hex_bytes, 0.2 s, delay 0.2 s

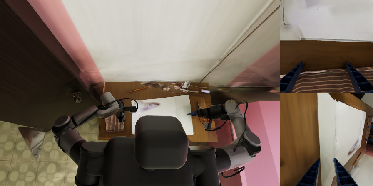R 337 1171 237, -71 70 1, -70 -71 1, 29. L -124 1205 254, 22 98 1, 6 0 -100, 89. Camera 1220, -1 95 32, 100 1 0

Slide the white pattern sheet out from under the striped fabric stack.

7FF78B7F1800800800B498098017D58027F980E1B6
